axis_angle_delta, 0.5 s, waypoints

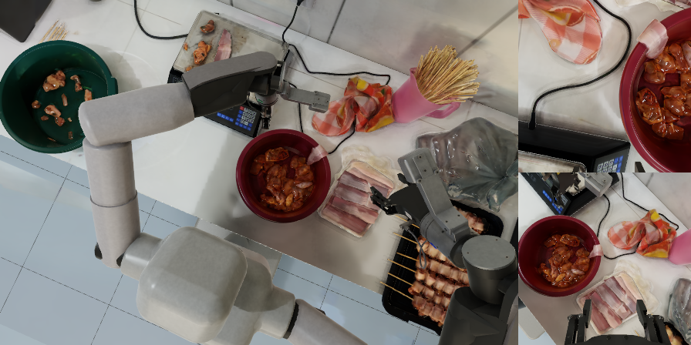R 343 -273 408, 39 35 -85, 73 -68 6, 55. L 471 39 161, 4 -5 -100, -98 -19 -3, 69. Camera 190 -41 1078, 11 4 -99, 38 -93 0

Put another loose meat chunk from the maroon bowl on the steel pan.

right position: 0.0 0.0 0.0; rotation: -0.07 0.73 -0.68 0.1; gripper: 5.6
left position: -9.2 -4.6 -2.2; rotation: 0.11 0.04 -0.99 20.4; gripper: 7.0
